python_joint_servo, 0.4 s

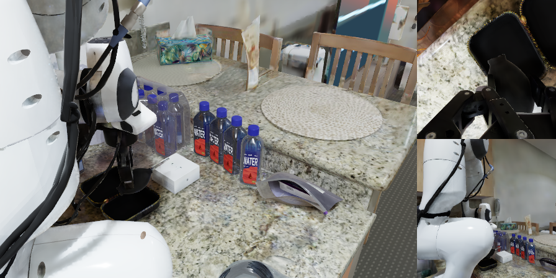R joints 47 -1 -8 -146 -2 149 84, 358 294 116, 4 2 -100, 68 74 4, 45. Camera -96 -276 659, 69 50 -52, 59 -81 0
arm.servo_j([0.823, -0.009, -0.134, -2.552, -0.029, 2.593, 1.472])
arm.gripper.move(0.045)

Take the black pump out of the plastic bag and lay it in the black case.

arm.servo_j([0.837, 0.068, -0.113, -2.506, -0.006, 2.596, 1.430])
arm.gripper.move(0.005)
